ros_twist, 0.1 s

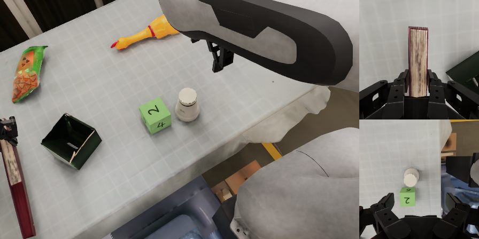R 327 -247 309, -2 1 -100, -100 -1 2, 85. L 450 266 110, -1 0 -100, -4 -100 0, 28. Camera -6 -9 826, 38 -20 -90, -47 -88 -1

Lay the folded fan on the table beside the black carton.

right_twist: {linear: {x: 0.000, y: 0.000, z: 0.000}, angular: {x: 0.00, y: 0.00, z: 0.00}}
right_gripper: {position: 0.085}
left_twist: {linear: {x: 0.020, y: 0.024, z: -0.098}, angular: {x: -0.02, y: 0.01, z: 0.14}}
left_gripper: {position: 0.000}
